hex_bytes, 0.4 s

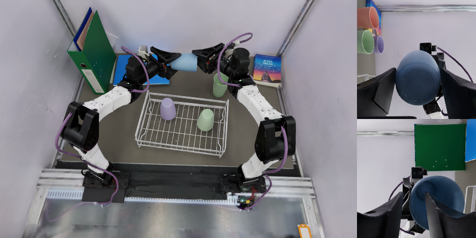R 68 622 627, -70 4 71, 4 100 -2, 35. L -7 655 626, 73 2 68, 1 -100 2, 67. Camera 970, 0 88 47, 100 0 0

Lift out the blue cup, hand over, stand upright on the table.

8038067FD80080080097C7F87E67F78117F3806AFD
